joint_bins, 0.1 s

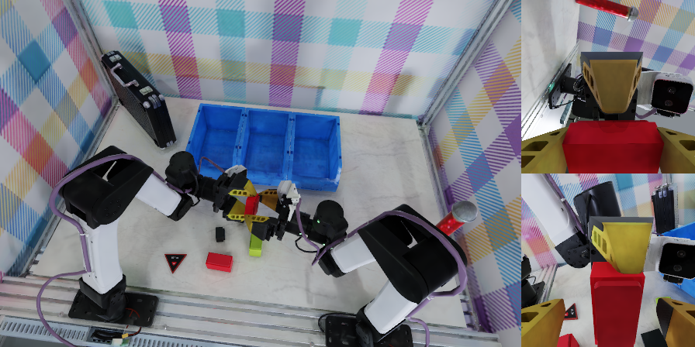R joints 36 96 18 79 -39 16, 232 -8 159, 26 96 0, 93 -25 -27, 71. L joints -26 112 38 77 79 -109, 245 3 156, -26 -97 1, 27 -6 96, 63. Camera -128 -44 833, 57 4 -82, 10 -99 2

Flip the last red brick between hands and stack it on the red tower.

128 128 128 128 128 128 193 128 128 128 128 128 128 151
